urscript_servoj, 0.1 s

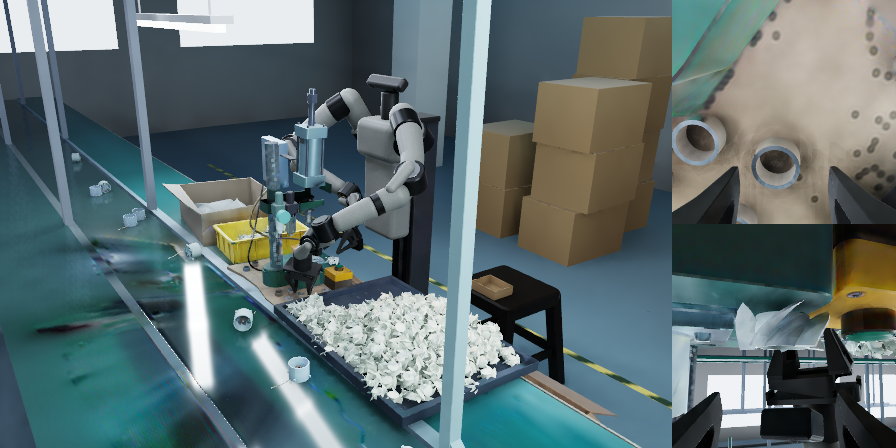R joints -53 20 -109 -120 -113 18 -84, 296 109 106, 80 19 -57, -24 97 -1, 55. L joints -46 44 -56 -78 -29 -34 -64, 450 175 27, -8 -18 -98, -58 81 -10, 42. Camera 1281 1545 823, -54 -77 -34, -82 57 0
servoj([-0.9223, 0.3476, -1.9082, -2.0876, -1.9673, 0.3169, -1.4731]) # right
rq_move(100) # right
servoj([-0.8001, 0.7715, -0.9833, -1.3590, -0.5067, -0.5867, -1.1099]) # left
rq_move(135) # left

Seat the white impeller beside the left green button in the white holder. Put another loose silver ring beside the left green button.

servoj([-0.8726, 0.3113, -1.9437, -2.0069, -2.0851, 0.3759, -1.5074]) # right
rq_move(99) # right
servoj([-0.7858, 0.7503, -0.9751, -1.3376, -0.5241, -0.5918, -1.0988]) # left
rq_move(157) # left
